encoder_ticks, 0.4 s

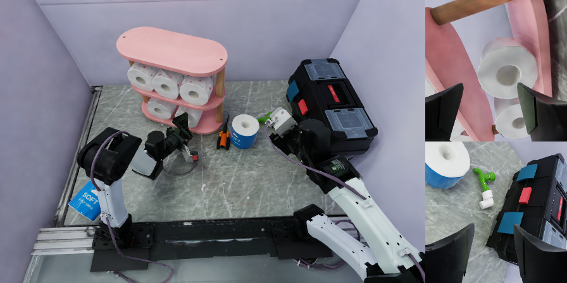R joints 21 42 43 -28 13 -36, 271 -260 230, 89 11 -44, 38 -70 60, 55. L joints -25 111 31 70 17 106, 414 98 109, 75 -65 -14, 5 26 -96, 79. Camera -155 12 860, 53 -3 -85, -4 -100 1
2287,2530,2535,1724,2197,1636,55,1764,3315,2396,2842,2238,3254,79

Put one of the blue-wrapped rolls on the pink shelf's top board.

2287,2530,2535,1724,2197,1636,55,1759,3268,2363,2834,2233,3246,83
